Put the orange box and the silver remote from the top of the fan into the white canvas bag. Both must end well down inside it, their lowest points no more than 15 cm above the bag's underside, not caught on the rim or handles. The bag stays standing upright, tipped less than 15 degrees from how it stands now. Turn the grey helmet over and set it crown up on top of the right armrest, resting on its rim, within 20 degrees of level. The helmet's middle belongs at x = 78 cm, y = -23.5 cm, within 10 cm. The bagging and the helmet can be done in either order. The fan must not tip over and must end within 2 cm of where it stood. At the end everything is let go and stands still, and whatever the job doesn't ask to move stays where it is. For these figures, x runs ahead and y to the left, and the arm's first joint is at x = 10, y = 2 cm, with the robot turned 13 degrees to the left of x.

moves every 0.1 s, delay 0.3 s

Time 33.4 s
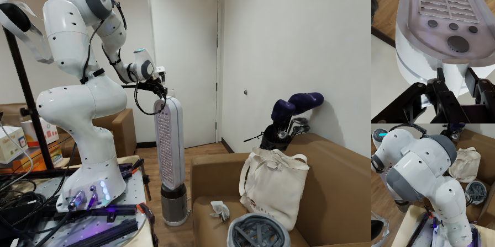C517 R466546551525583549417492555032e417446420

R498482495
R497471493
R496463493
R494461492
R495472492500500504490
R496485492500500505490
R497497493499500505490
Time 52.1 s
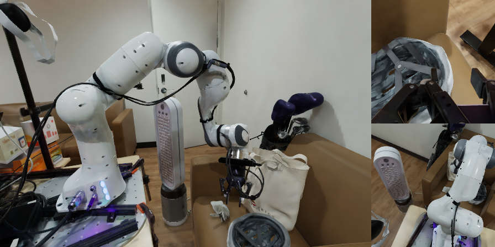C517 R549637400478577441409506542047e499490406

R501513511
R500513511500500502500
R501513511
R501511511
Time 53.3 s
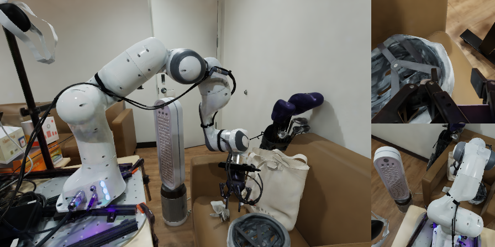C517 R549643400477577440410507543047e501495407

hold
R499498499
R500498499
hold
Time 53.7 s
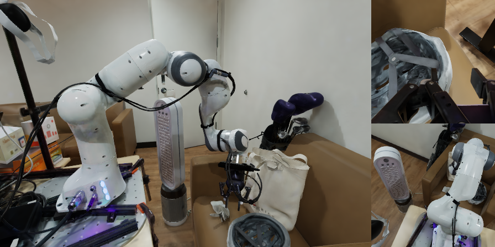C517 R549644403477577440410506543047e501497409

hold
hold
hold
R499508498500503499528
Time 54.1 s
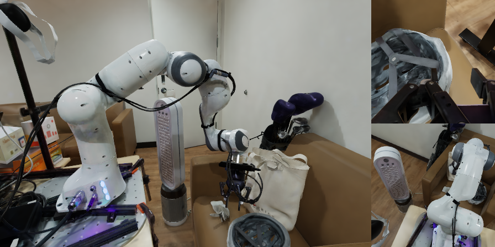C517 R549643403476576440410505542047e501497409

R498517497500506499528
R499531496500509498525
R500543495499512497516
R501550493499513496507
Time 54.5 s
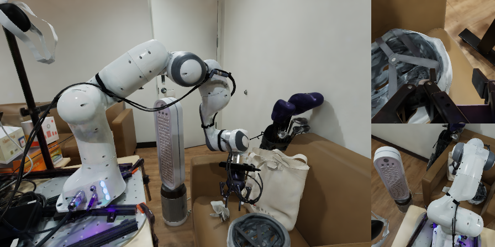C517 R549644402476576440410505543055e501498408

R503550493498512495500
R504542494498510495500
R505535495499507495500
R505528496499505495500
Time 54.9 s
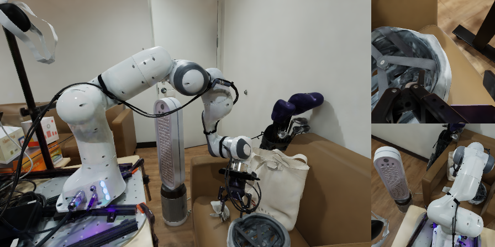C517 R547653401470577443414505552076e503505407

R505524496499503495500
R505521496500503495500
R505518497500502496500
R505516496500502496500
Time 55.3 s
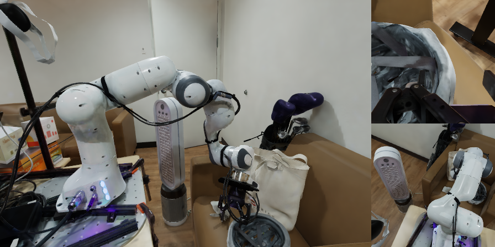C517 R546662399467576444418506557075e504514407

R505515496500501496500
R504515496500501496500
R504516496500501496500
R504514497500501496500
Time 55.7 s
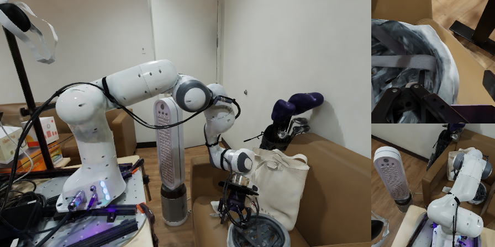C517 R546666398466576444419506558075e505518406

R504511498500501496500
R505509499500501496500
R505507499500501496500
R505506500500501496500
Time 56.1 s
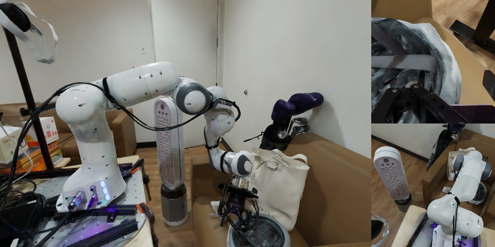C517 R546668397466576445419506558075e505520406

R505506499500501496500
R504505499500500496500
R502503499
hold
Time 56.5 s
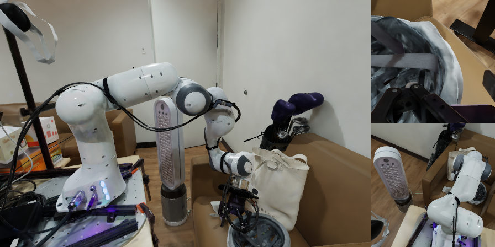C517 R546669397467577445419507558075e505520406

hold
hold
R499498500
R499498500
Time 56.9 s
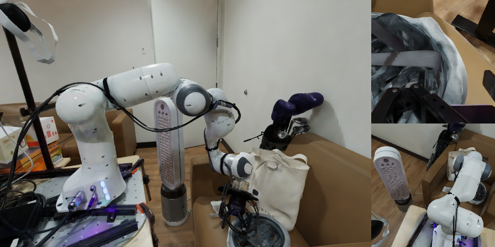C517 R547671397468578446420508559075e505521406

R499498499
R499498498
R500498498
R500498499
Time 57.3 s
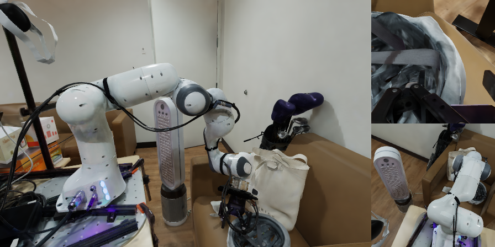C517 R547671397469578445419509559075e505521407

R500498500
R500498500
R500498500
R500498500500501500460
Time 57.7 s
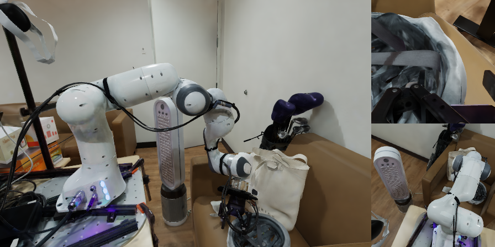C517 R547671397469577445419509558075e505521407

R499498500500501500460
R499499500500501501460
R499500499500500501460
R498500499500500501460
R498501499500500501460
